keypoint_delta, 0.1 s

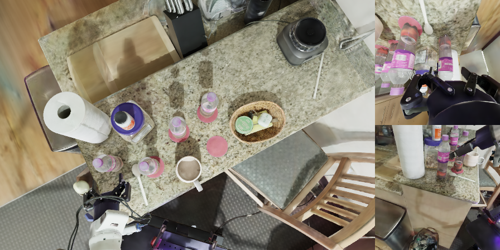R -269 912 -30, -18 61 77, -97 2 -24, 86. Camera 1079, 0 99 16, 100 0 0

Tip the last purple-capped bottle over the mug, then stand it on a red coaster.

R494502509501502500492501496
